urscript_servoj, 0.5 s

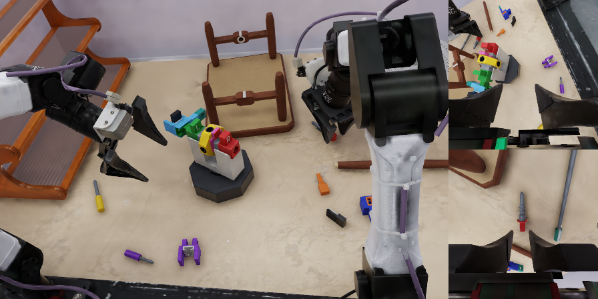R joints 6 114 80 -38 -11 -29, 402 -241 34, 26 23 -94, 60 -80 -3, 36. L joints -20 79 57 -48 55 84, 224 97 152, -12 -83 -55, -93 29 -23, 77. Camera -250 -196 701, 65 21 -73, 14 -98 -16
servoj([0.1094, 1.9935, 1.3963, -0.6675, -0.1950, -0.5050]) # right
rq_move(150) # right
servoj([-0.3491, 1.3789, 0.9865, -0.8455, 0.9533, 1.4692]) # left
rq_move(34) # left

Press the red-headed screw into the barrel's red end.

servoj([0.1073, 1.9943, 1.3510, -0.5784, -0.2058, -0.5096]) # right
rq_move(33) # left
